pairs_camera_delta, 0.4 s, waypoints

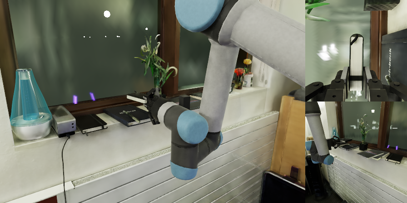R -19 -1 799, -43 -24 87, 0 96 26, 17. Camera 312, 0 -96 -27

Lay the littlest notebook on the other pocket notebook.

position x=-130 y=+53 z=-40 rotation rx=+0.1 ry=-0.1 rz=+0.1 grip=-16
